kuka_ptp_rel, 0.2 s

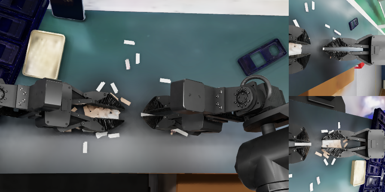R joints 20 -40 -3 -100 10 -6 75, 270 -257 38, 3 65 -76, 100 -3 1, 5. L joints -17 16 -60 -85 2 14 -36, 270 -199 25, -3 -86 -50, -100 3 0, 19. Camera 156 -209 850, 18 -5 -98, 1 -100 5

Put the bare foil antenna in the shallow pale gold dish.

R: PTP_REL {A1 -1.45, A2 0.67, A3 0.66, A4 4.48, A5 -1.97, A6 -4.47, A7 0.31}
R: GRIP(0.0)
L: PTP_REL {A1 -1.70, A2 0.46, A3 -2.29, A4 0.55, A5 2.27, A6 -0.33, A7 1.76}
L: GRIP(18.2)
